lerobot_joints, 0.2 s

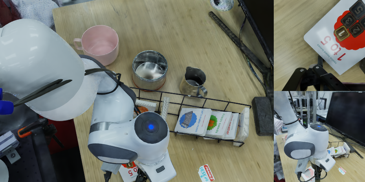R joints -7 21 -9 -142 12 163 12, 440 -144 9, -1 0 -100, 64 77 0, 68. Camera 329 -344 957, 17 42 -89, 92 -38 0
{"j1.pos": -6.8, "j2.pos": 20.9, "j3.pos": -8.8, "j4.pos": -142.3, "j5.pos": 12.3, "j6.pos": 163.3, "j7.pos": 12.3, "grip.pos": 77}

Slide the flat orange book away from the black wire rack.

{"j1.pos": -3.9, "j2.pos": 15.9, "j3.pos": -8.6, "j4.pos": -151.2, "j5.pos": 11.8, "j6.pos": 167.7, "j7.pos": 13.6, "grip.pos": 77}
